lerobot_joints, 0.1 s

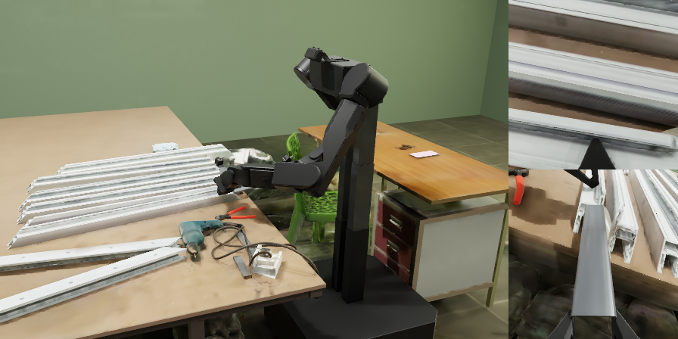R joints 42 3 9 -104 20 -9 -9, 201 -158 33, 96 8 -27, 16 -94 30, 25. L joints 35 -9 -59 69 31 -24 -36, 439 -110 49, 23 -70 -68, -95 -31 0, 0. Camera 947 1683 820, -32 -88 -34, -94 34 0
{"right_j1.pos": 41.5, "right_j2.pos": 2.6, "right_j3.pos": 9.4, "right_j4.pos": -104.3, "right_j5.pos": 19.7, "right_j6.pos": -8.8, "right_j7.pos": -9.2, "right_grip.pos": 25, "left_j1.pos": 35.2, "left_j2.pos": -8.8, "left_j3.pos": -58.5, "left_j4.pos": 69.0, "left_j5.pos": 31.1, "left_j6.pos": -24.2, "left_j7.pos": -35.9, "left_grip.pos": 0}

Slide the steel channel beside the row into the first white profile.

{"right_j1.pos": 40.3, "right_j2.pos": 2.2, "right_j3.pos": 9.8, "right_j4.pos": -103.9, "right_j5.pos": 20.5, "right_j6.pos": -8.5, "right_j7.pos": -8.5, "right_grip.pos": 0, "left_j1.pos": 34.9, "left_j2.pos": -9.1, "left_j3.pos": -58.8, "left_j4.pos": 67.8, "left_j5.pos": 31.0, "left_j6.pos": -24.2, "left_j7.pos": -36.1, "left_grip.pos": 0}
